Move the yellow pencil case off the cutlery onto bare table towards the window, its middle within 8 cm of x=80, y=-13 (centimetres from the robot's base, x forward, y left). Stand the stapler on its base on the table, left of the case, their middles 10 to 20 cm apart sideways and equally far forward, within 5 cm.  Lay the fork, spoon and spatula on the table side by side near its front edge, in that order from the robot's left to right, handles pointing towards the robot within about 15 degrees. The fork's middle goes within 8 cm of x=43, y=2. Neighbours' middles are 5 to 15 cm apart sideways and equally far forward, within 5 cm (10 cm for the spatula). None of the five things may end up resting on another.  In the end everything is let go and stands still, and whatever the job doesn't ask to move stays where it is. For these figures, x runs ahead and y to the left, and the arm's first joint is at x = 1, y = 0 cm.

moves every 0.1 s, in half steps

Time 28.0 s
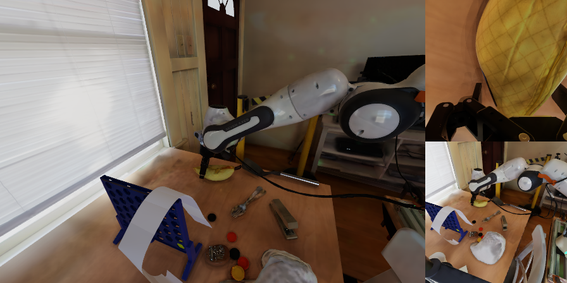C528 R482630412474596504489501401088e590530341

R501500496
R503502495
R503502495
R503502495
R503502497
R503500497
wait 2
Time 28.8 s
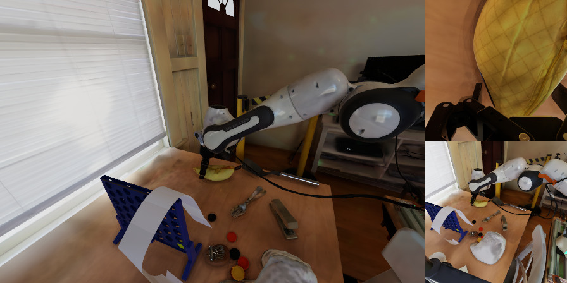C528 R482630411474596504489501401088e590530341

R502480500
R502464500
R517430486498492500500
R534404470498484498500
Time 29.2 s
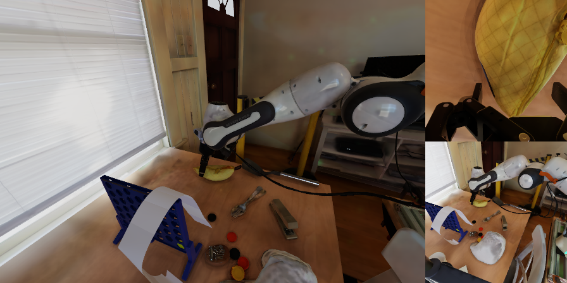C528 R482625410473596504489501401088e591525341

R571408440499456496500
R602424414501432496500
R633448394503416493493
R650468382505410495493
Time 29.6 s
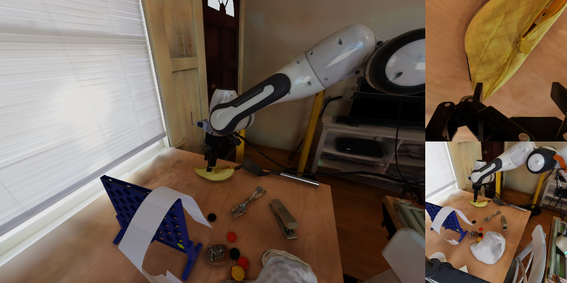C528 R492613400474596495520501402083e599505340

R661482373507408492492
R665490372507406492500
R662486377509406494495
R654476387510406498500
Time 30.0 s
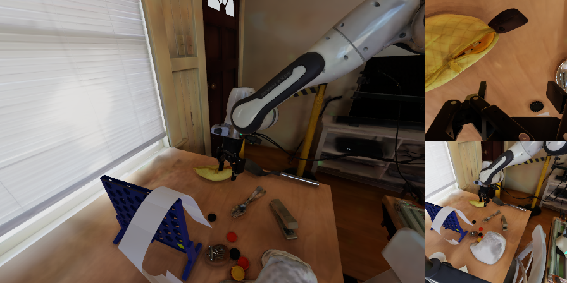C528 R513612380482597484561499421076e611487337

R649470394512406499495
R644468401513408501500
R641468404513408501500
R637468407513408501500
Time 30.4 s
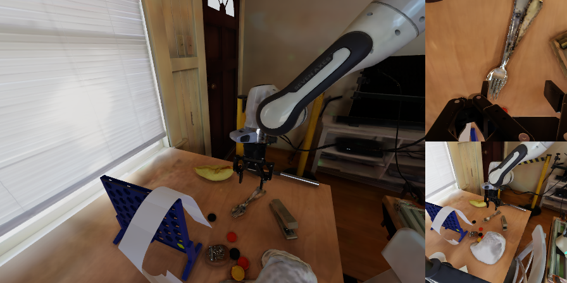C528 R534609362491597479590499457073e623474329

R632468410513408501495
R627466415511410502495
R601466435511428502495
R576468453509444502500
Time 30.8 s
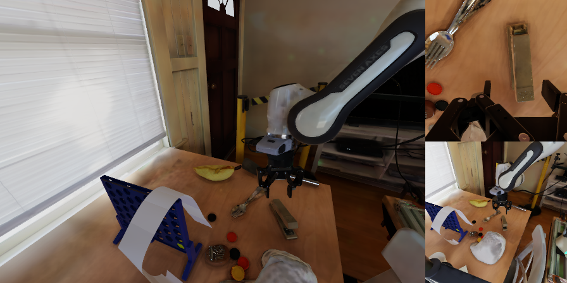C528 R553607347501598480600498497067e631466317

R539470481505466503500
R510474500503480505500
R490478512501490506500
R481482516499494506500
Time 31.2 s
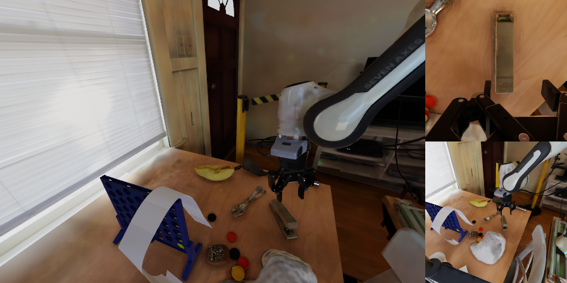C528 R559606344504598482600498508067e634463311

R477484517499496506500
R475484516499498506500
R474484514
R476486511
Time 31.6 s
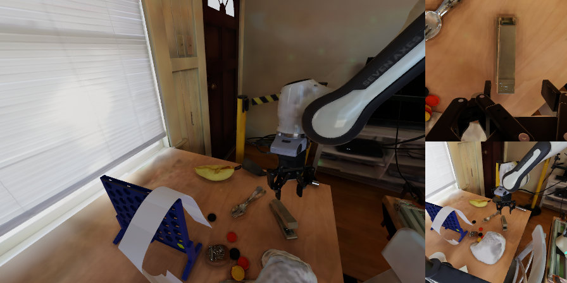C528 R557605346502598482600500509067e634463311

R483492506
R492498502
hold
R502504498
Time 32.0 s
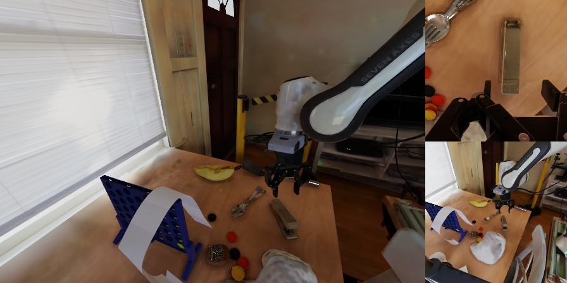C528 R556603346501599483600501509067e634463311

R502504498
hold
hold
hold
hold
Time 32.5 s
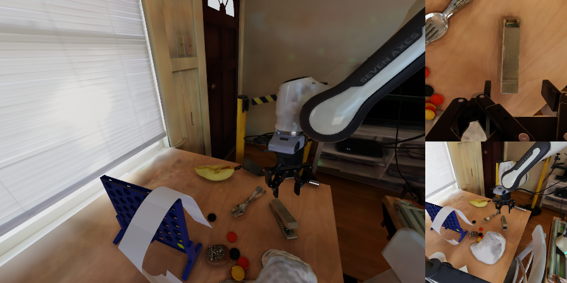C528 R556604346501598482600501509067e634463311

hold
hold
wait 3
R502512502
R502524502
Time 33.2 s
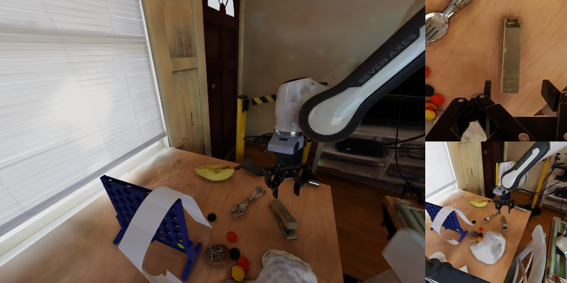C528 R556604346501598481600501509067e634463312

R502552502500498500500
R503580505
R502596510
R502604510
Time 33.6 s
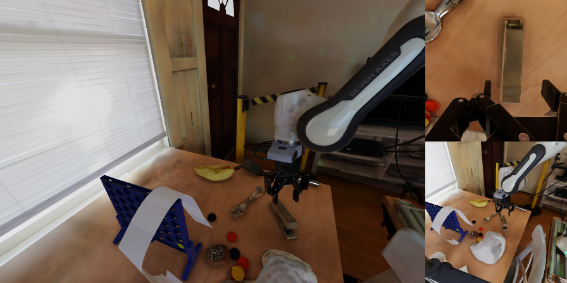C528 R556613346501598480599501510067e631466319

R501600506
R497592503506500501500
R494574501506498501500
R490560502506498501500
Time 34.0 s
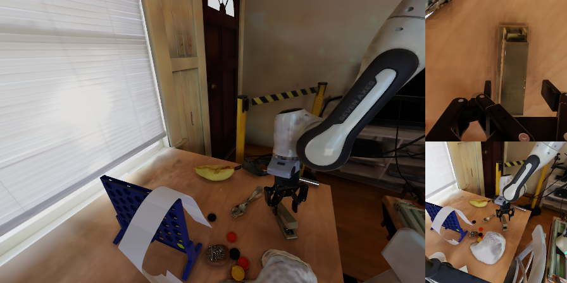C528 R558625346502598479599500510067e626472328

R489542504508500500500
R489530506508500500500
R491520506508500500500
R491512506508500500500
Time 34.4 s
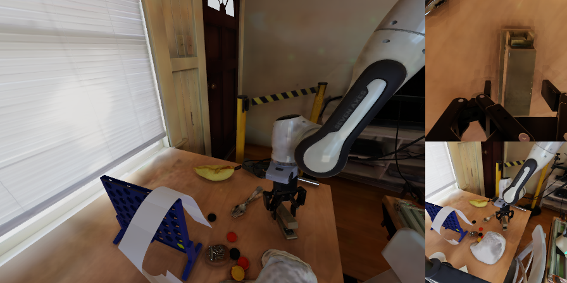C528 R557629346502598478599500511067e624474330

R493508506509500502500
R493506506509500502500
R495506505508500500500
R497506503508500500500
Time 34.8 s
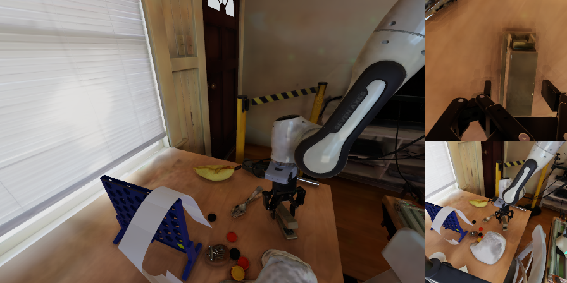C528 R557629346502598480599500510067e623475331

R498506500
R498504500
hold
R504502501
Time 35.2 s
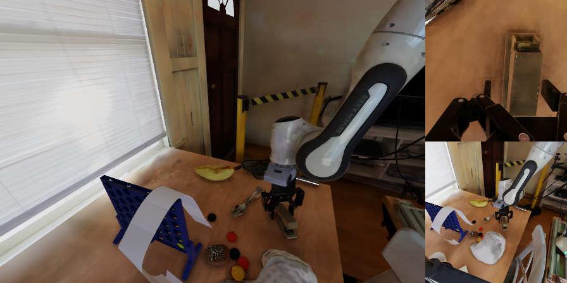C528 R556630346502598482599500510067e622475330

R506500501
R506500499
R503500497
hold
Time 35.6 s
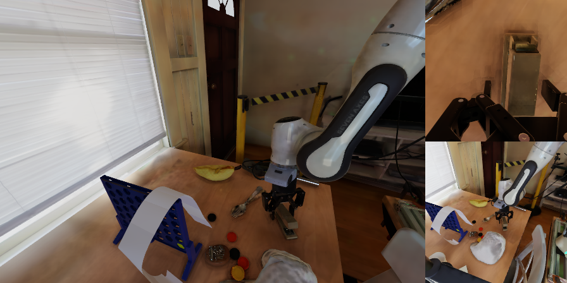C528 R556630346502598482599500510067e622475330

hold
hold
hold
R500496500500500500460
R500496500500500500460
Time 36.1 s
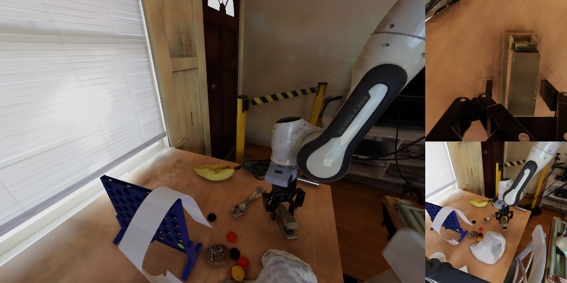C528 R556630346502598482599500510059e622475330

R500496500500500500460
R500496500500500500460
R500496500500500500460
R500496500500500500464
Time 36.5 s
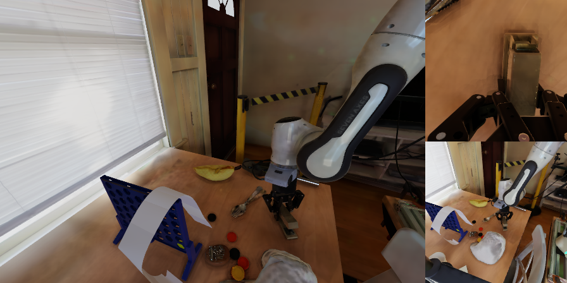C528 R556630346502598482599500510037e623475330

R500496500500500500464
R500496500500500500464
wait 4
R500488500
R502478500
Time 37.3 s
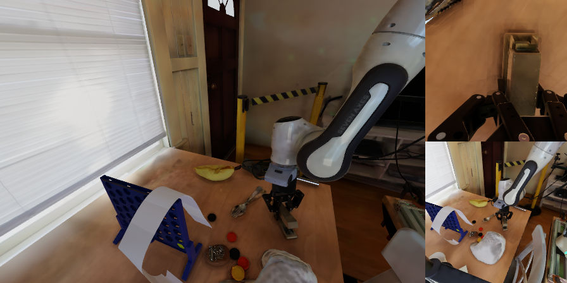C528 R556630346502598483599500511037e623474330

R502456500
R506436499
R507434496
R509440496
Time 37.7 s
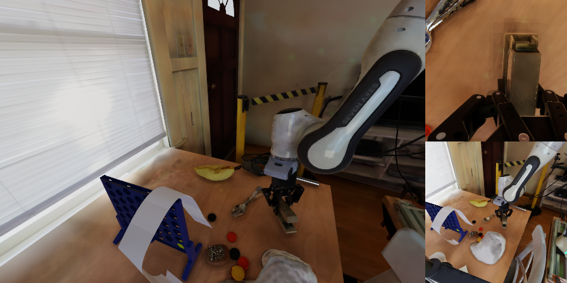C528 R555623347501599484600500510037e626471326

R511460494
R511478494
R509492494494498499490
R507498494494498499490
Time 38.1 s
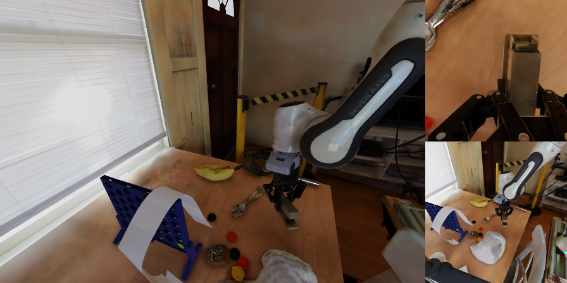C528 R556619347502599484600500510037e628469323

R505498495494498499490
R503498495
hold
hold
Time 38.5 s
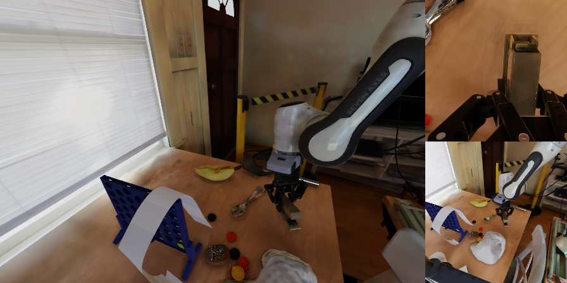C528 R557619346502598482599500511037e628469323

R496498501
R497498503
R497498503
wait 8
R485502505500512500490
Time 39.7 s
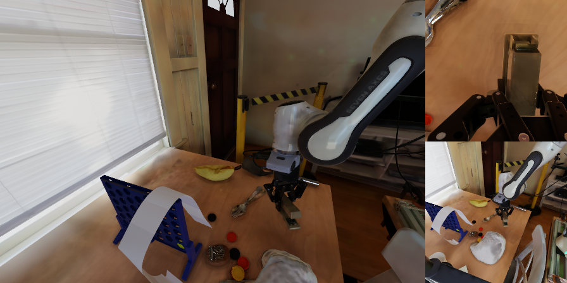C528 R556618346502598482599500511037e628469323

R470502511500524500490
R436502524500550500490
R407506534498570500490
R385512543498586500490
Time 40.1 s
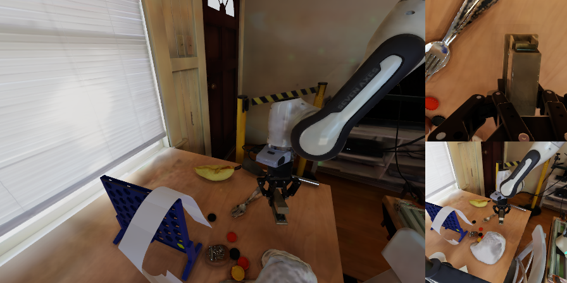C528 R549616350497599483599500487037e626470324

R371518546498594500490
R363522550498598500490
R360524553498600500490
R358526555500600500490
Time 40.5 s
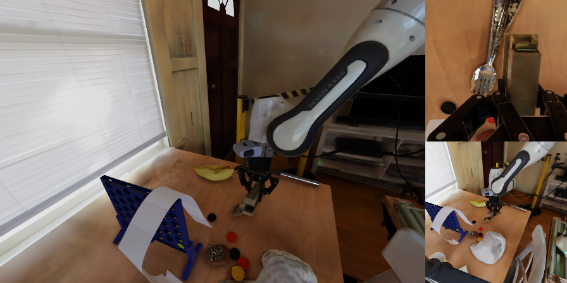C528 R531615357490598485582499443037e619475327

R359526557500600502490
R357528558502602502490
R357528559502602502490
R357528559502602502490
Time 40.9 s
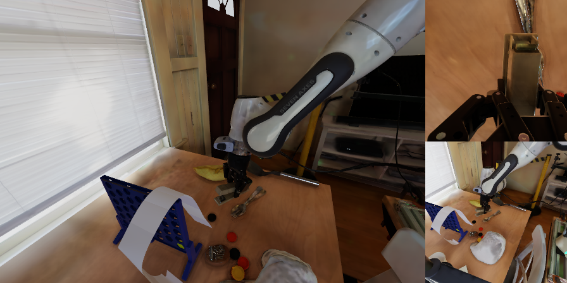C528 R513615364484598491544499410037e609483328

R358528561502602502490
R364530560502600500490
R370532559502600500490
R385544554503584497490
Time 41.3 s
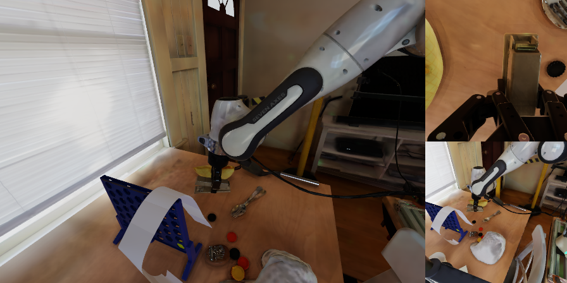C528 R494616371481598499496499400037e598492326

R398556549503568497490
R428572536503544497490
R455582526503526497490
R476578520503514497490
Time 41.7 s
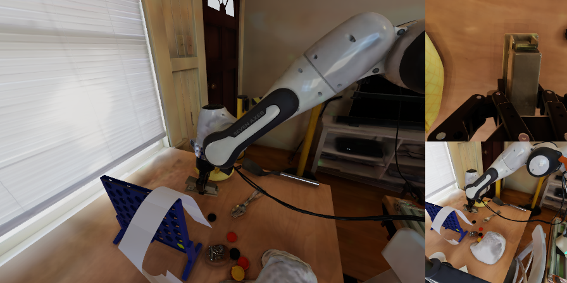C528 R485622374482598503474498403037e590503325

R487568515504508499490
R488550513506504499490
R490536510506504501490
R490526510506504501490
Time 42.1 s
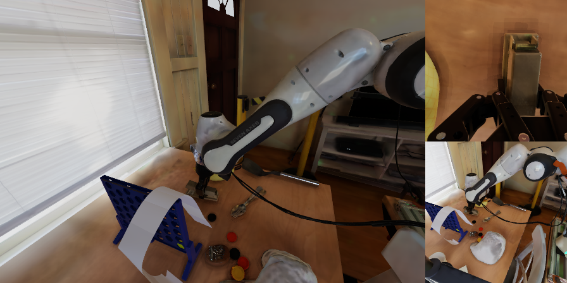C528 R485628375483599503473498404037e588507326

R490522510506504501490
R492520510506504501490
R493522508506502501490
R493522508506502501490
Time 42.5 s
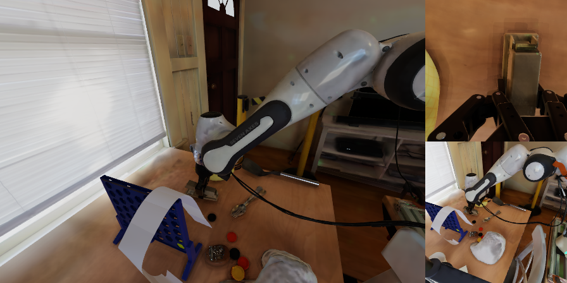C528 R484628375483599503472498404036e588508326

R493520508
R493514506
R495508503
hold
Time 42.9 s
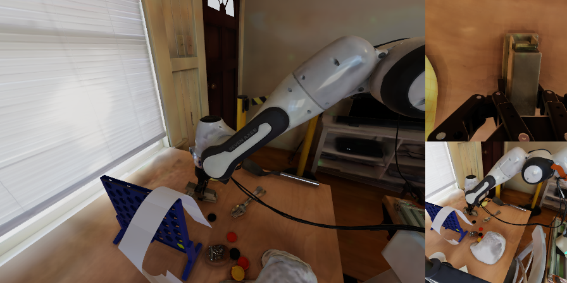C528 R483630376483598505472500404037e587510325

hold
hold
hold
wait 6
R504500501500500500530
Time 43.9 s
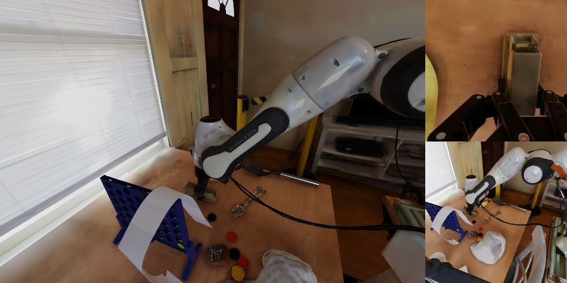C528 R483630376483598506472500404037e586510325

R504500501500500500530
R504500501500500500530
R504500499500500498522
R504500499500500498513
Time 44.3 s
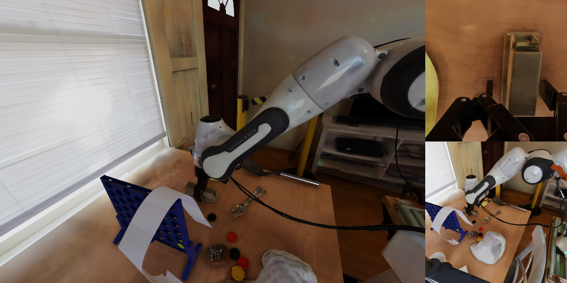C528 R483630376482598506472501404065e586510325

R504500499
R504500499
R504500499
R503500497
R503500497
R503500497
R503500497
R503500497
R503500497
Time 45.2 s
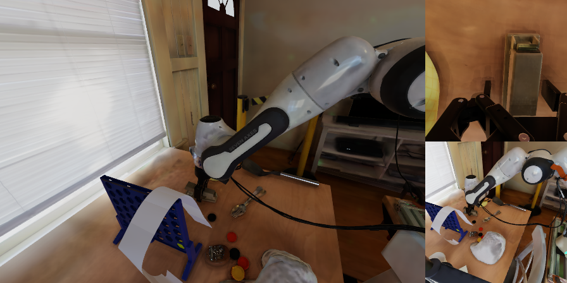C528 R483630376483598506472501404067e587510325

hold
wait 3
R500480498
R502462498
R519426494500492500500
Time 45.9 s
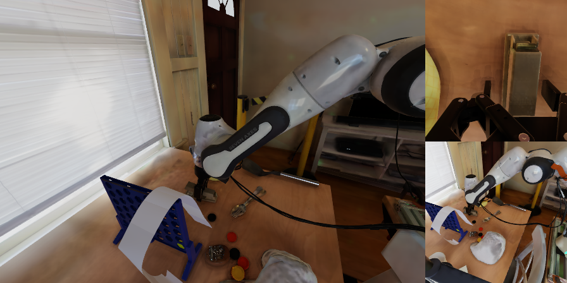C528 R483628376483598506472501404067e587508325

R538398488500482498500
R571404477501454494491
R595420467501430487491
R620446460501412485487
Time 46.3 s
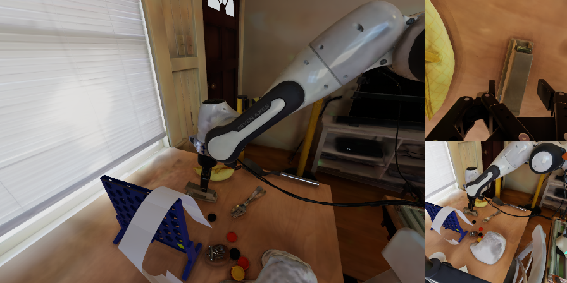C528 R490616375486599504493503400057e593497325

R635466454501404485494
R641476453501400485489
R645478450503398485494
R641474451503400487488
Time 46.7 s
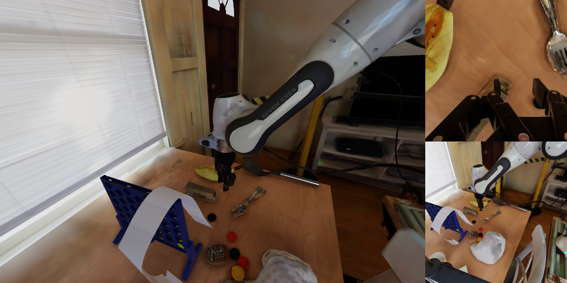C528 R509614371494600500541503409045e603486326

R637472452501402487493
R612474459502420491492
R589476468501438494500
R555482478502460498500
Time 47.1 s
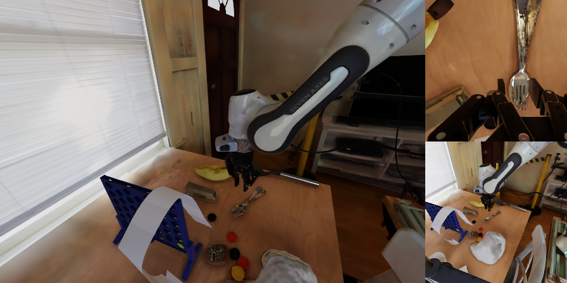C528 R524611366500600500572500430036e611478324

R530486485500476500500
R513490493500488502500
R503494497499492504500
R500494500499496504500
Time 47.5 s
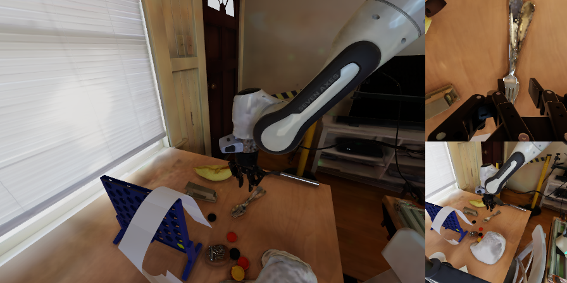C528 R527611364501600500576499435036e613476323

R498494500
R496494501
R496496499
R496498499
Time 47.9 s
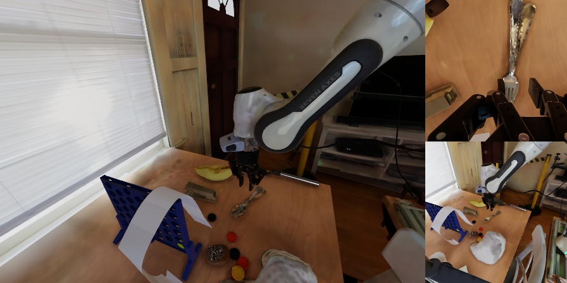C528 R528610365501600500577499436036e614476323

R495500497
R495502497
R498502498
R498500498
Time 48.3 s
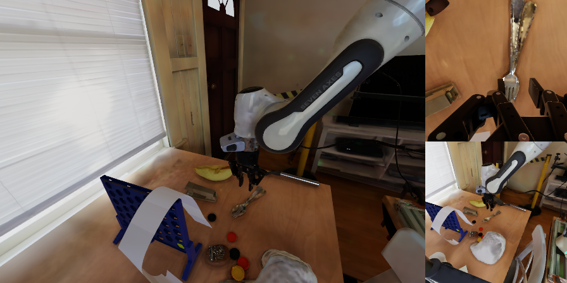C528 R527610364500600500577500436036e614476323

hold
hold
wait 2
R502514500
R504530499500504500500
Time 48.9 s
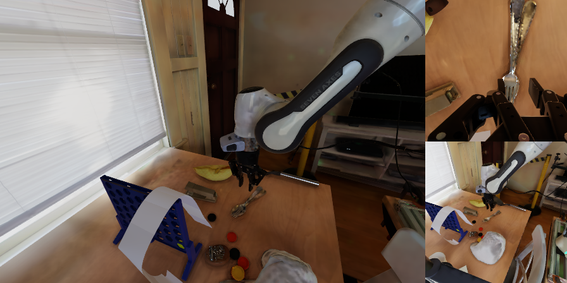C528 R527610364499600499577500436036e614476323

R506560501500508500500
R508588500500512500500
R507596503502512498500
R503594505502508498500
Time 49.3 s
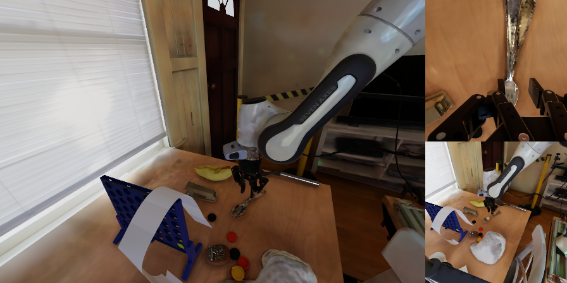C528 R529619363498600498574500433036e612478325

R497574507503506497500
R493556508
R492538510505502497500
R490528510505502497500
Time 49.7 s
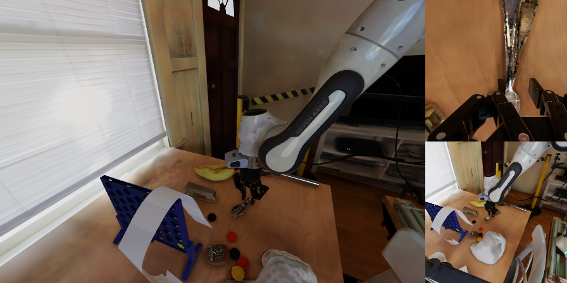C528 R530626363498600497573499432036e609482327

R490522512505502497500
R488518513505502497500
R488516513505500497500
R488516513505500497500
R488516513505500497500
R488516513505500497500
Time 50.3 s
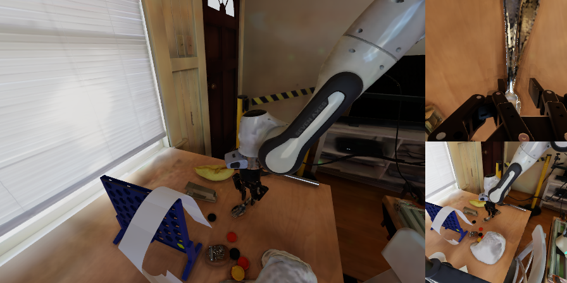C528 R530627363498600498573500432036e608482327

R490516510505502497500
R491512506
R495506503
hold
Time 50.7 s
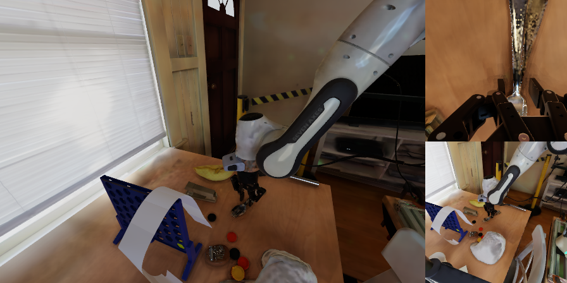C528 R528629364499600500573500432036e606484328

hold
R504496501
R504496499
R506496499
R503496497
R503496497
R503496497
R503496497
R503496497
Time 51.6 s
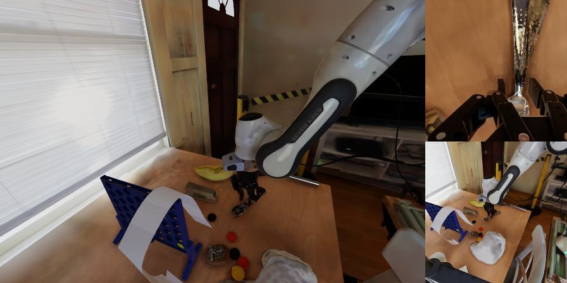C528 R528629364499600500573500431036e606484328

R503496497500500500489
R503498497500500500489
R503498497500500500492
R503498497
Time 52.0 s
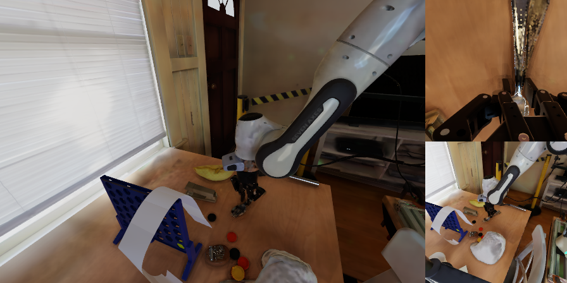C528 R528629364499600500573500431025e606484328

R503498497
R505498497
R505498497
R503498497
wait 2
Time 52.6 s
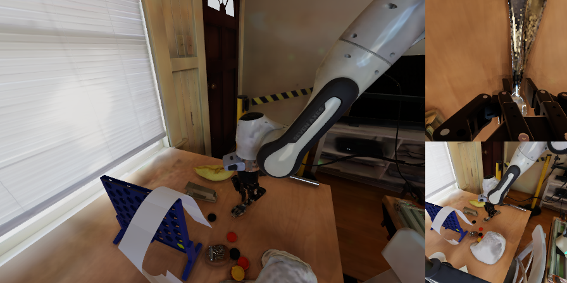C528 R529628364500600500573500431025e607484327

R498500500500500500475
R498502500500500500475
R498502500500500500478
R498502500500500500488
